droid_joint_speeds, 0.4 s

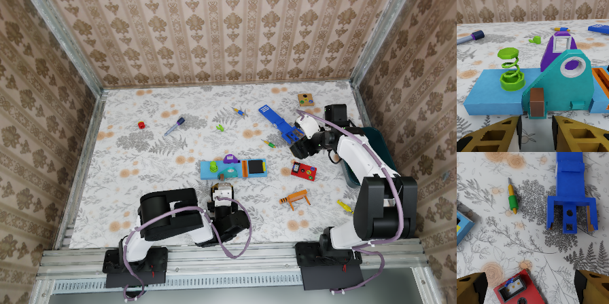R joints -4 85 56 -32 -21 -34, 352 -256 122, 45 34 -82, 61 -79 1, 67. L joints -79 120 35 46 -74 -36, 234 25 41, 98 2 -18, 2 -100 -1, 24. Camera -138 -9 939, 49 1 -87, -3 -100 -2

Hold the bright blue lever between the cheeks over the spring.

[0.09, 0.62, 0.62, -0.19, 0.17, 0.05, 0.28, 0.00, 0.00, 0.00, 0.00, 0.00, 0.00, 0.75]
